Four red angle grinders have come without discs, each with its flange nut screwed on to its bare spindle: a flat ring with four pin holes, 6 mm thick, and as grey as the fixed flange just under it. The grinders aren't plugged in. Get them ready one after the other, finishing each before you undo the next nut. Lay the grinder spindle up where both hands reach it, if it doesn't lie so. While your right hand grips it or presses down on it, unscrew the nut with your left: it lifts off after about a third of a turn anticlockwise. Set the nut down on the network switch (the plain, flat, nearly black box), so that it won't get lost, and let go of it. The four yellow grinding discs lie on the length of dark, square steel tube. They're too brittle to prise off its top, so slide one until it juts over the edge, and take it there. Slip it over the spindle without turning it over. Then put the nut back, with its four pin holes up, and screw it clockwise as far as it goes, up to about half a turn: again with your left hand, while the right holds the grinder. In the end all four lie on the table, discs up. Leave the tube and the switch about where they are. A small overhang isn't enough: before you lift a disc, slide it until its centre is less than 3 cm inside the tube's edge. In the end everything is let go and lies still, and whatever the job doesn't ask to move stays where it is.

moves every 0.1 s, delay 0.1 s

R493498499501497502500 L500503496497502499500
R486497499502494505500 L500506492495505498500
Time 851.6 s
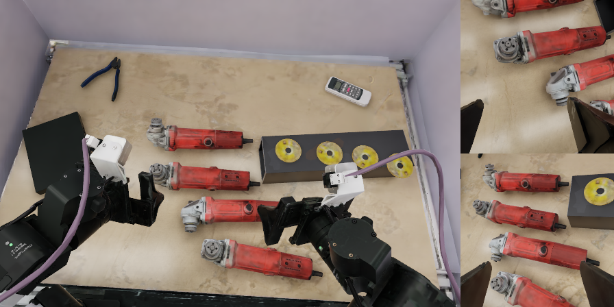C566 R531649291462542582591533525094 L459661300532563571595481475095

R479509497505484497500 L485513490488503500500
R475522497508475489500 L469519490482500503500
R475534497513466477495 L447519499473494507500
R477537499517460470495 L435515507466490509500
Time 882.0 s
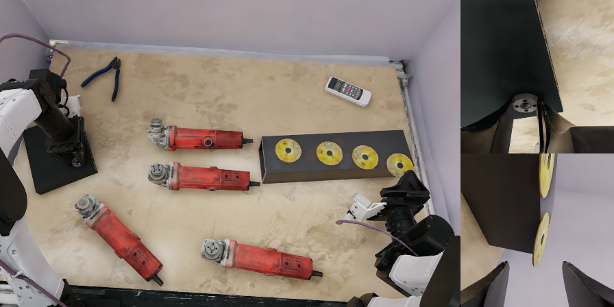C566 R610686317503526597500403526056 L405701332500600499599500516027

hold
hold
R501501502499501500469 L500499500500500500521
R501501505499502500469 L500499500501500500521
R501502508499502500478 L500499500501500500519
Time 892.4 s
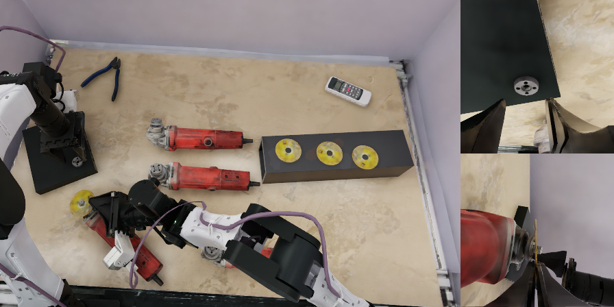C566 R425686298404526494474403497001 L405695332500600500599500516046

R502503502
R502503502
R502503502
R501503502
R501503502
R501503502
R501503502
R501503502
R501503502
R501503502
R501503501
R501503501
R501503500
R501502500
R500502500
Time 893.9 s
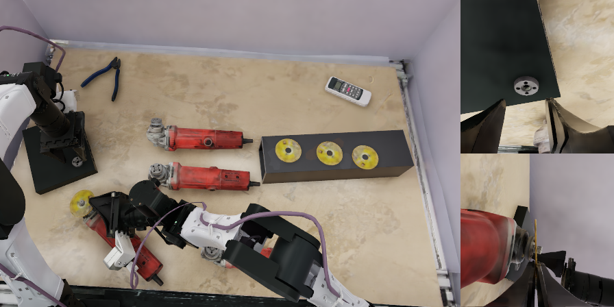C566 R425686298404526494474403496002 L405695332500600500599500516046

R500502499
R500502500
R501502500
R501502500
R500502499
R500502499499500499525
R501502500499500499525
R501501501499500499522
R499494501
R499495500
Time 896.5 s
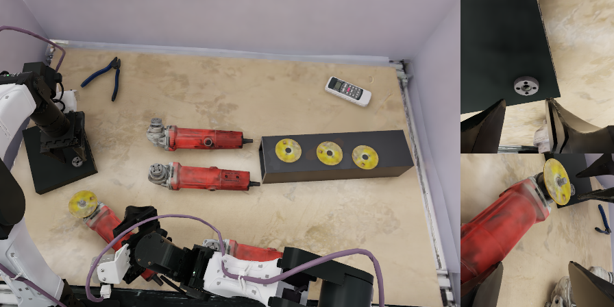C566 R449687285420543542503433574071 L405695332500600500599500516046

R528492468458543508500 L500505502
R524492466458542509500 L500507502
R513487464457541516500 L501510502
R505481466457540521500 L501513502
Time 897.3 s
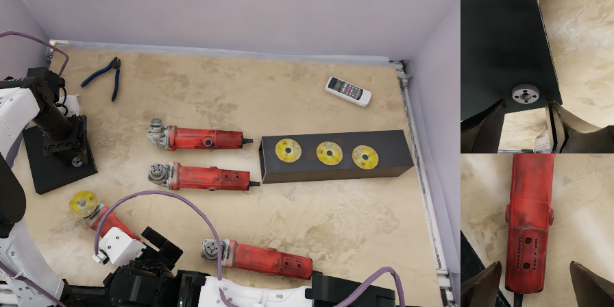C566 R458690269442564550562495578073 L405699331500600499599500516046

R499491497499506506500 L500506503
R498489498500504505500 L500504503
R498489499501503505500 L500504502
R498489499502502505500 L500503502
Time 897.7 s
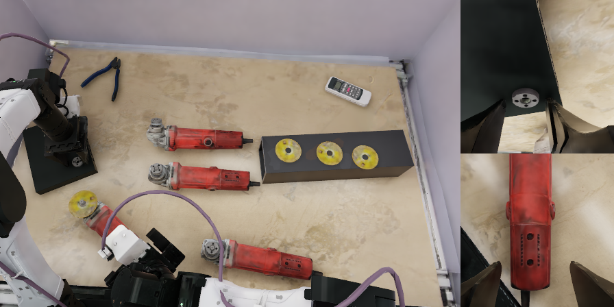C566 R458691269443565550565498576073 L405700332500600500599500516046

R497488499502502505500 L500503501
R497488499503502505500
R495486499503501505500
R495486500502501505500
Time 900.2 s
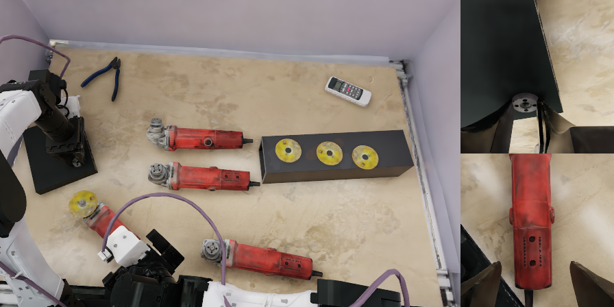C566 R457688269441561553566499575073 L405701332500600500599500516027

R493513500500499504500 L503482493498497500490
R495524500 L504472492501493500490
R500538500500499499500 L506467487503477501490
R504545499499499496500 L509463482505463501490
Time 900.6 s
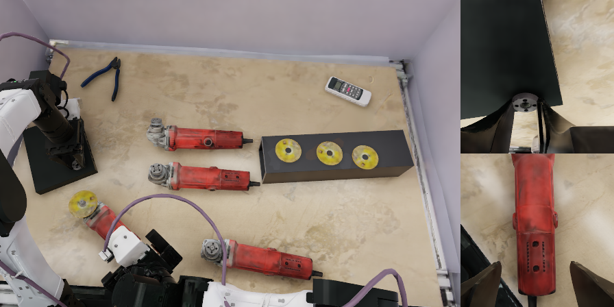C566 R456691269440559553567500575073 L406699329501600495598500521027

R504537499499499497500 L511461476505451502490
R503528500499499498500 L512466470503445501490
R501516500 L511472469501441501490
R499510500 L511478468500440500490
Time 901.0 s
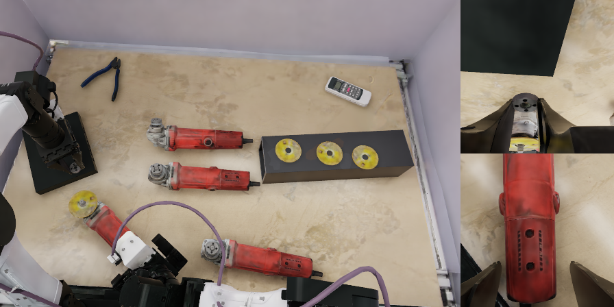C566 R458700269442562553567498575073 L410689320501600498574501567027

R499508500 L512479468500440500490
R500509500 L512478468501439501490
R501509500 L512477469501439501490
R502509500 L512478470501439501490
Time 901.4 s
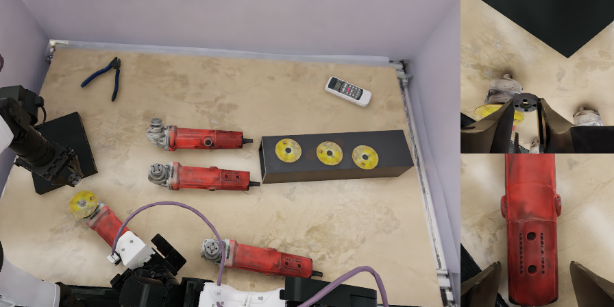C566 R457700268441561553566499575073 L414684310501600498528501596027

R502509500500499499460 L511480473502440501490
R502506500500500499460 L510483476504441501490
R500502501500500500460 L507495478503456501490
R501501502501500499460 L506506480501471500490
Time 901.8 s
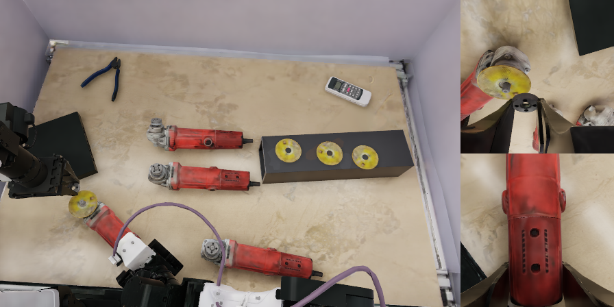C566 R457701268441562552566500575050 L416679304500600502482498598027

R501501502501500499460 L504513486499484500490
R501501502501500499460 L504516492499492500490
R501501502 L503511497501496501490
R501501502 L503507501502498501490
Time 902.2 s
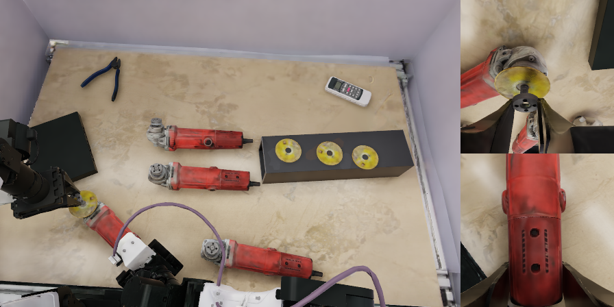C566 R457701268441562552566500575050 L417683299501600498469502595027

R501501502 L503504501
R501501502 L503503501
R501501501 L502503500
L502503499
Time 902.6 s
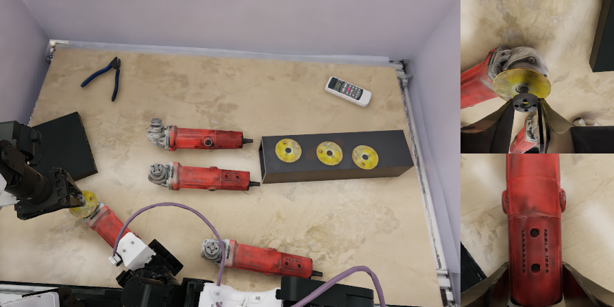C566 R457701268441562552566500575050 L418684300501600498468502595027

L501502499
R501501501 L501502499
R501501502
R501501502
hold
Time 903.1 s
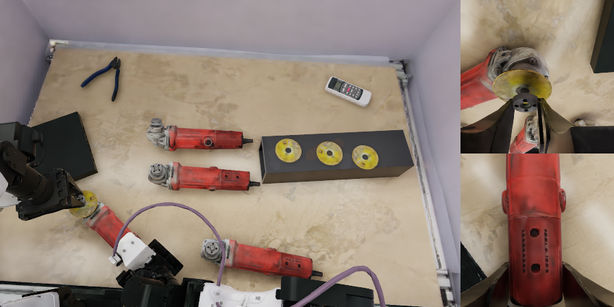C566 R457701268441562552566500575050 L418685299501600498468502595027

hold
L500498501
hold
hold
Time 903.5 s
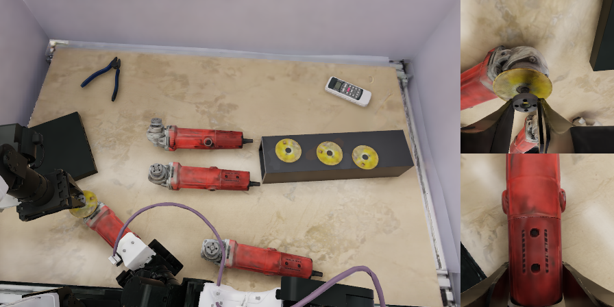C566 R457701268441562552566500575050 L419684300500600500468500595027

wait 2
L500501500
L501501500
L502501500499501500490
L502502500
L501502500
L500503500498501500490
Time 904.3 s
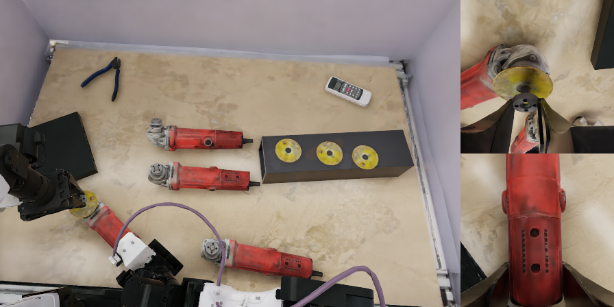C566 R457701268441562552566500575050 L419684300500600500469500595027

L500504500
L500505499497500499490
L500506499496500499490
L500508499496500499490
L500508499496500499490
L499508500496500499490
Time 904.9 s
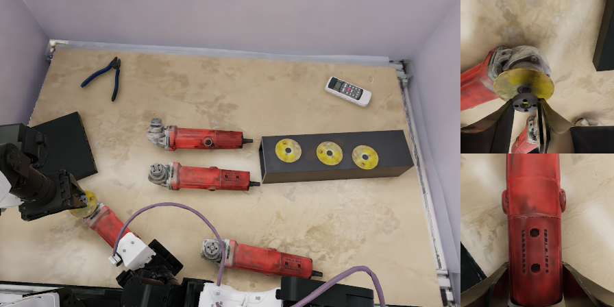C566 R457701268441562552566500575050 L419685299501600498469502595027

L499506500496500499490
L500506500497500499490
L499504500
L499502500
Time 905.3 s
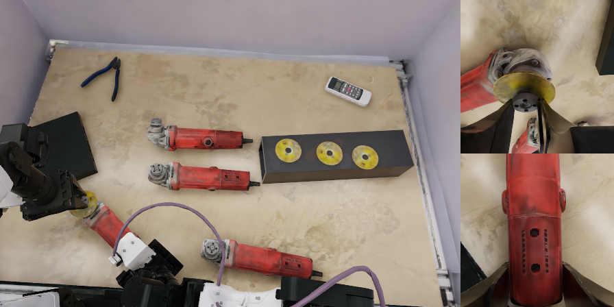C566 R457701268441562552566500575050 L419686299501600497469503595027

L500502500
L500502500
L500502500
hold
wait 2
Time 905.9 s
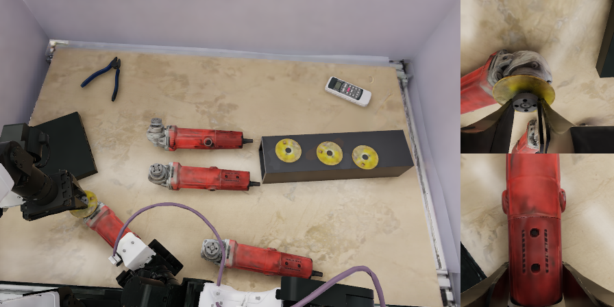C566 R457701268441562552566500575050 L419687299501600495469505595027

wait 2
L500501502504500501490
L500504503507500501490
L500506502506514501490
L500509501504528501490
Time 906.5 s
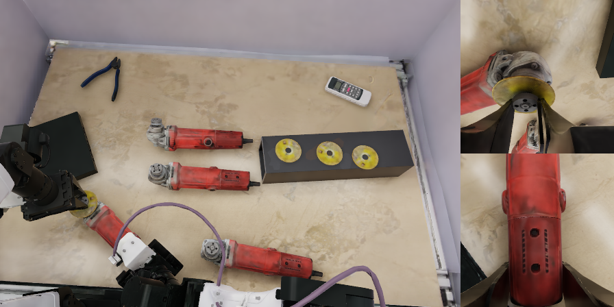C566 R457701268441562552566500575050 L419687299500600498470502595027

L500509501502547500490
L500510501501561500490
L500509501500570501490
L500510501500575501490
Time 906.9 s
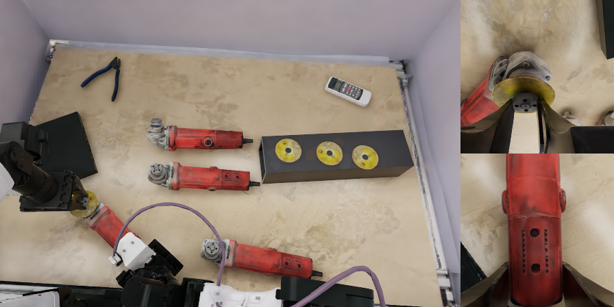C566 R457701268441562552566500575050 L419687300501600500514500599027

L501509500500577501490
L501508499499578501490
L501507498499578501490
L501505498499578501490
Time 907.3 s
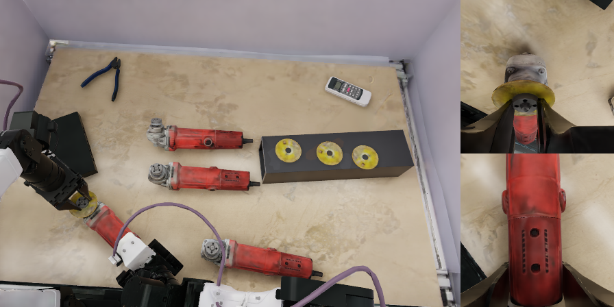C566 R457701268441562552566500575050 L419688301500600500574500567027

L501504498499579501490
L501502498499579501490
L500501498499572500490
L500500499498566500490
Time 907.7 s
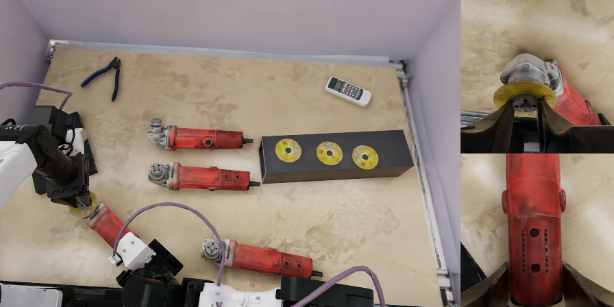C566 R457701268441562552566500575050 L420688301500600501600500504027

L500500499498546500490
L499500499499530500490
L499500499499518500490
L499500499499514500490
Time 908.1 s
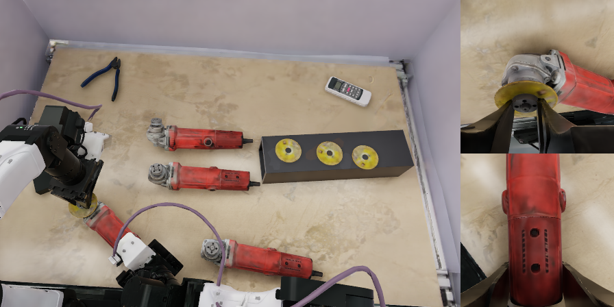C566 R457701268441562552566499575050 L420688301501600501596499474027

L499500498499512500490
L499500498499511501490
L499500499499510501490
L499500499499508501490
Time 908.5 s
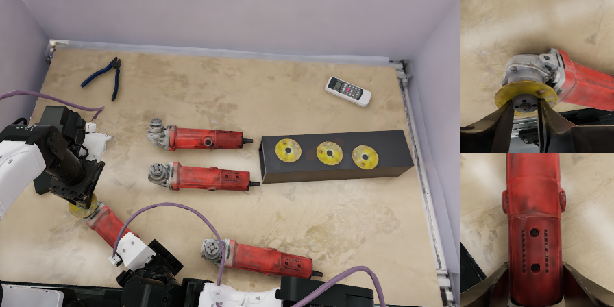C566 R457701268441562552566499575050 L420688301501600500594499467027

L499500499500505501490
hold
hold
hold
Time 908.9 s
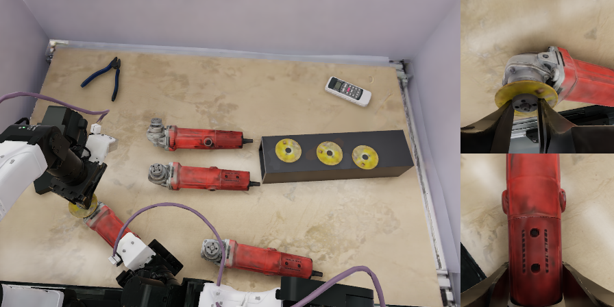C566 R457701268441562552566499575050 L420688301501600500593499462027

hold
R501501500500500499524 L499500499500498500520
R501501500500500499524 L499500499500498500520
R501501500500500499523 L500500499500498500519
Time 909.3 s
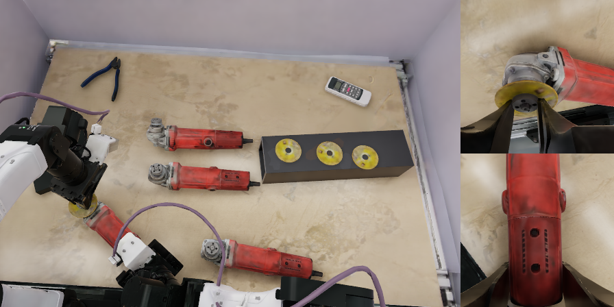C566 R458702268441562552566499575071 L420688301501600500592499461044

R500498500 L500500499500497500500
R499495500 L500500499500497500500
R499495500 L500500499500497500500
R499495500 L500500499500497500500
R504493500500501498500 L500496496498497500500
R510492499499501495500 L499491493497497500500
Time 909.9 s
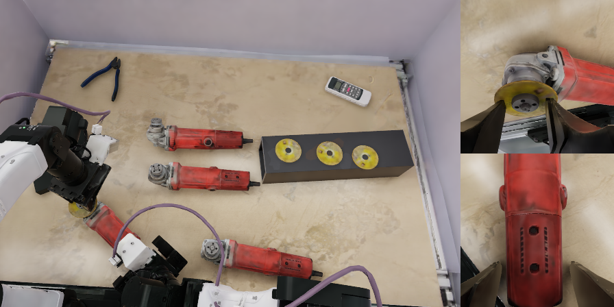C566 R458704268443563552565497576073 L420688301501600500592499462046

R505473500500501498500 L500486495
R497452501500501503500 L500480497499498500500
R496451501500501503500 L500477500
R498458501500501502500 L500476503502499500500
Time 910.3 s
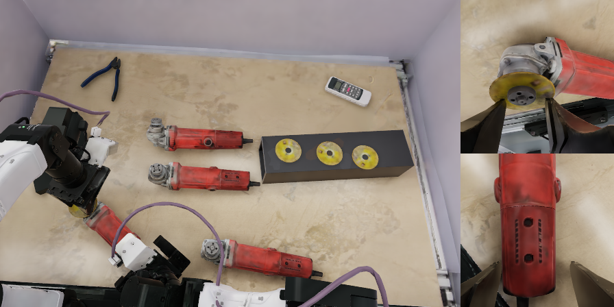C566 R459697268444564552565496576073 L420686299501600496593498463046

R501461499497498502500 L512474510502501500500
R504462497494495502500 L524472517502502500500
R522464514496488498500 L545473530502508500500
R538465532498483495500 L561479536499512500500
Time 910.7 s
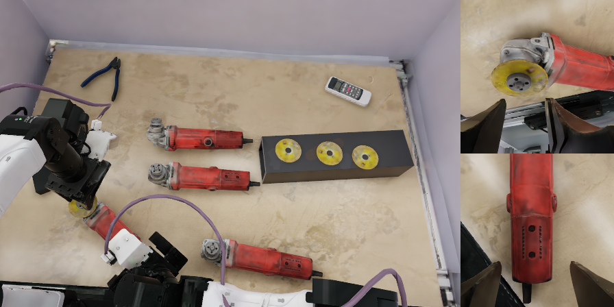C566 R460689268442566548563499578073 L425679302500600499591500459046

R556478548502478489500 L570486539497515500500
R568497551504473482500 L572488539497515500500
R570510546505468478500 L568489541501513499500
R569515542505465476500 L564491543504511498500
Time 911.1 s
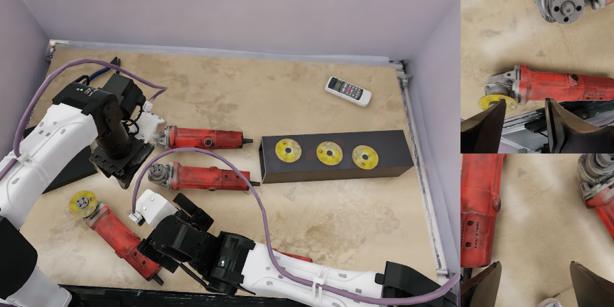C566 R482683290445572541549488586073 L451675317500600499581500441046

R566511544507464477500 L547500532503507498500
R562505547509464480500 L533508521501503499500
R552500546510466484500 L515510508
R542495546511469488500 L507507504499499500500
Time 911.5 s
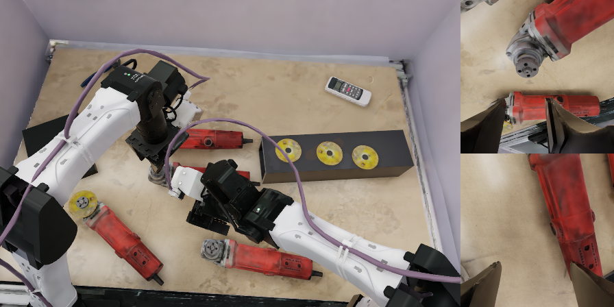C566 R503687306453581535527476593073 L461678322500600500578500437046

R527496536509476493500 L505502504
R518504526506482495500 L505500504
R507512508501486496500 L505500504
R501515499498490498500 L505500503
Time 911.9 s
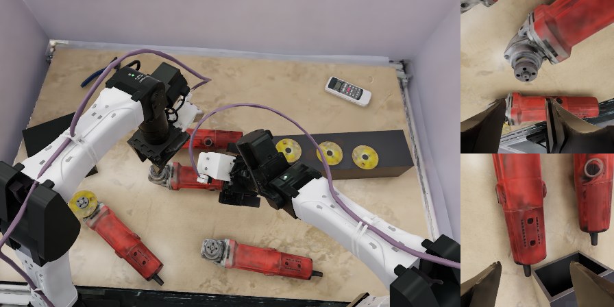C566 R513686318454582535511466593073 L461678322500600499578500437046

R497510494497493500500 L505500503
R496506493496495501500 L505500503
R496506493496496501500 L505500503
R496506493496496501500 L504500504
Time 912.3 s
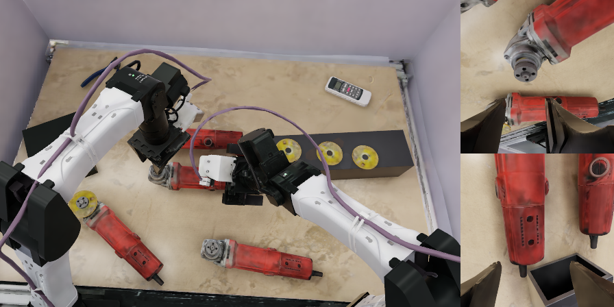C566 R513687318454582534507465593073 L461678322500600499578500438046

R496506493496497501500 L503500503
R496506493496497501500 L501499502
R497506494496498501500
R499504495497498501500
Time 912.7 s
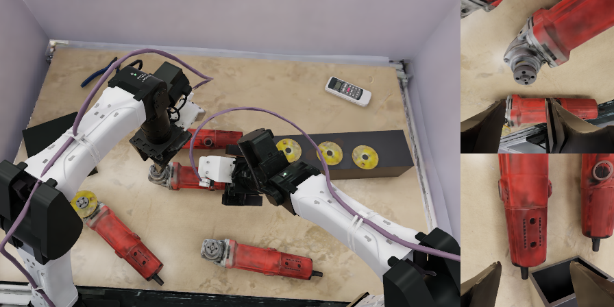C566 R512688317453582532505467594073 L462678322500600500578500438046

R500502497
R500501498
hold
hold
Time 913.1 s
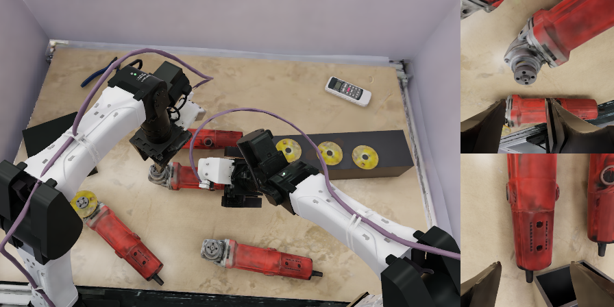C566 R511688316451582529504469595073 L462678323500600500578500438046

hold
R498502504502501500500
R495503508504501502500
R495512511503501502500
R496520514503501502500
R497527514502501501500 L501502502501500499500
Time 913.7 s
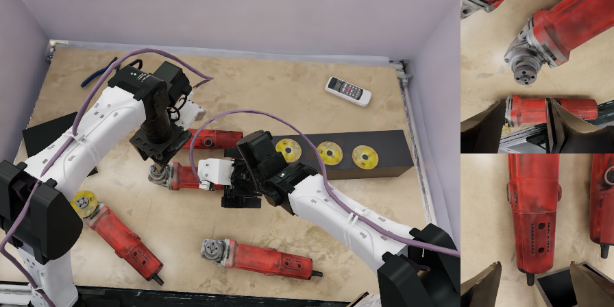C566 R511692317452583529504469595073 L462678323500600500578500438046

R499529513502501500500 L502504504
R499522512 L502509504502500498500
R498514511503501501500 L501513504
R497504511504501502500 L500519503
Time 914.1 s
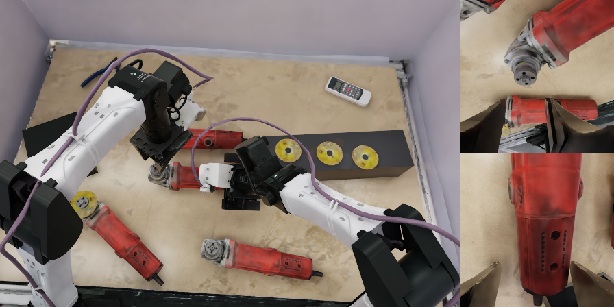C566 R512702317454585527504472596073 L462679323501600501578500438046

R496498511504501503500 L499521500500500500500
R497496510504501503500 L498520499
R498497508503500502500 L498519499500500500500
R497497507503500502500 L497516498
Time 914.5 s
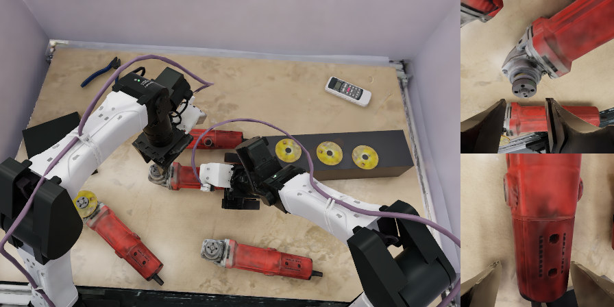C566 R512702318453584528504471595073 L462684323500600500578499438046

R497498506 L498512498499500500500
R497498505502500502460 L499509499
R499499504501500501460 L498507499
R500500502501500500460 L498507499
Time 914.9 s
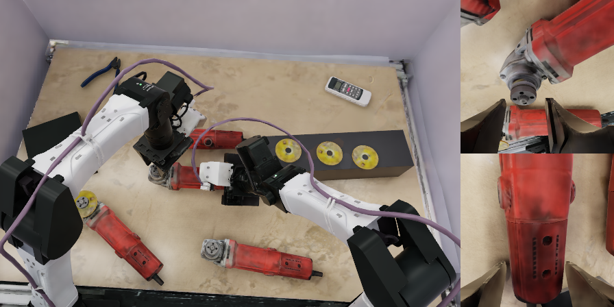C566 R512702319452583529504469595050 L462685322500600500578499438046

R500500501500500500460 L498507499
R500500501500500500460 L498507499
R500500501500500500460 L498507498
L498507498
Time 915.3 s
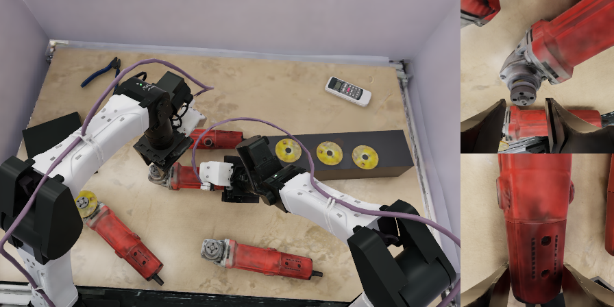C566 R512702319452583529504469595050 L462686322500600499578499438046

L499505498
L499502500
hold
hold
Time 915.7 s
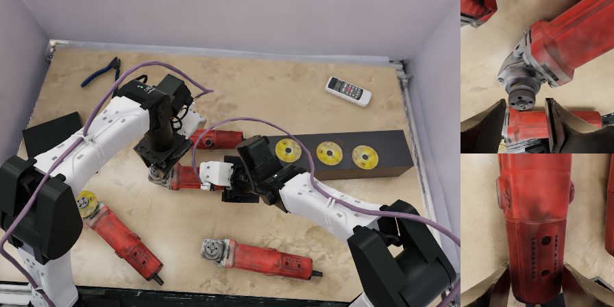C566 R512702319452583529504469595050 L462687322501600499578499438046

hold
hold
L499499500500500500460
L499499500500500500460
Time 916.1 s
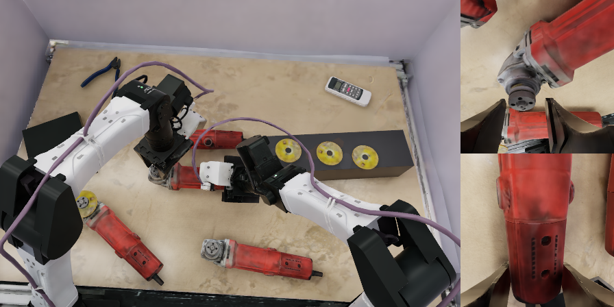C566 R512702319452583529504469595050 L462687322500600499578499438034

L500499500500500500467
L502499499500500500474
L502499499500500500474
L502499499500500500474
L500500501500484499490
L499500502500469499490
